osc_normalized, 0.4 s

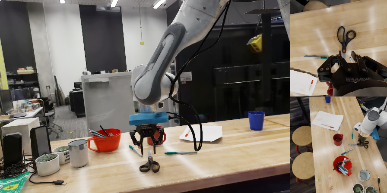R 521 86 43, 0 -1 -100, 64 77 -1, 42. Camera -28 544 354, 76 -64 -12, -65 -76 -7

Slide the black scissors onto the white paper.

[0.000, -0.003, -0.002, 0.000, 0.000, 0.000, -0.01]
